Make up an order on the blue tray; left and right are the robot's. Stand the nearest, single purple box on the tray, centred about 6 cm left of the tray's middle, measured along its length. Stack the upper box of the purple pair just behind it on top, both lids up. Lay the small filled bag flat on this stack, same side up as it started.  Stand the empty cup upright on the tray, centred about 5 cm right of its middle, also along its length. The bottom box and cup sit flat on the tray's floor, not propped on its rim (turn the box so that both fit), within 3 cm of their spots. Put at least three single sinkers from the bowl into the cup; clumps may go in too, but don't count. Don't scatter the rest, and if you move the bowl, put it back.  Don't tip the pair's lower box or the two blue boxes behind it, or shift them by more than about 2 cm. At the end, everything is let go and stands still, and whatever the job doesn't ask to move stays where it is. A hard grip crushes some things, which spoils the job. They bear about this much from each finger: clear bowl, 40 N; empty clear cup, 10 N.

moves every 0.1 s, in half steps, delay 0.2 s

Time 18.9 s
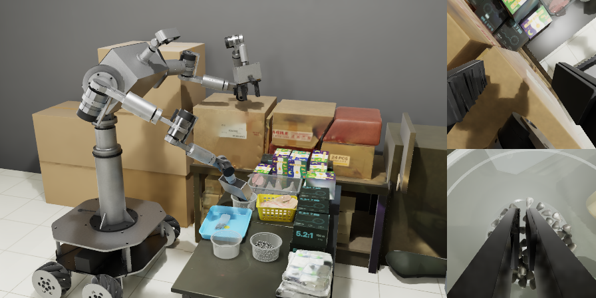C520 R526729697537585537570501428007e454624631 L536627801519598490416511447072e525616837

R476436470
R471426466
R473428461497500499500
R474434456497502499500
R477456430499516503500
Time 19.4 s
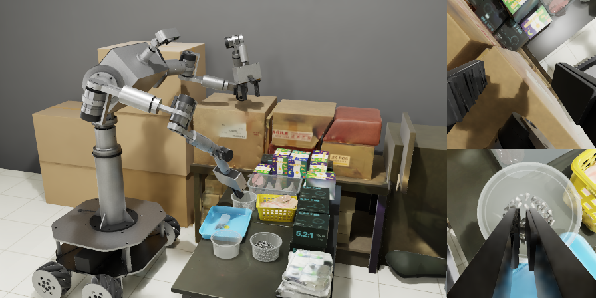C520 R518713690537585537570501428007e458605616 L536627801519598490416511447072e525616837

R482476404498530505500
R481492382495540508500
R479498365493546511500
R479502361495546510500
R480502363495546510500
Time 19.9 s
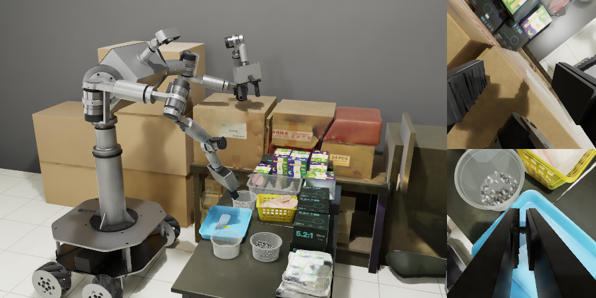C520 R512706666540589524548502412007e456590603 L536627801519598490416511447072e525616837

R479502371495542510500
R481502382496538508500
R481506383498532505500
R481508383498526505500
R480510392499516504500
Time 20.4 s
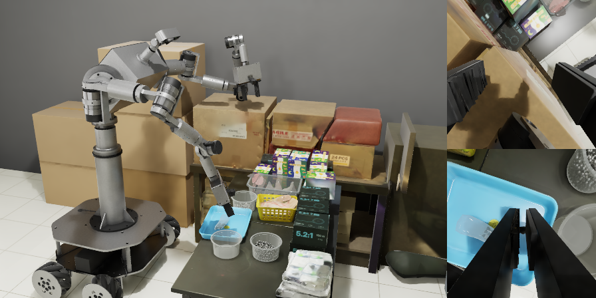C520 R507707630537593504510501400007e448585588 L536627801519598490416511447072e525616837

R484510402501506502500
R489510428
R492506454
R494502479
R496502495
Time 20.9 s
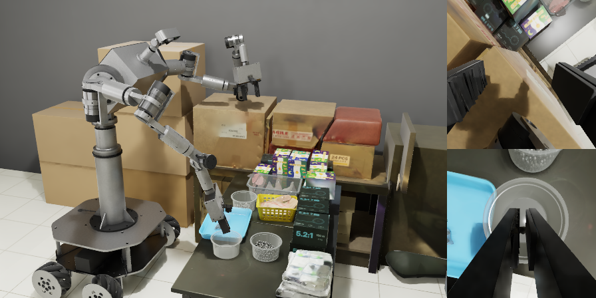C520 R503709606535594500499500400007e439585577 L536627801519598490416511447072e525616837

hold
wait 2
R505518507
R510536509
R514556514
R516570515
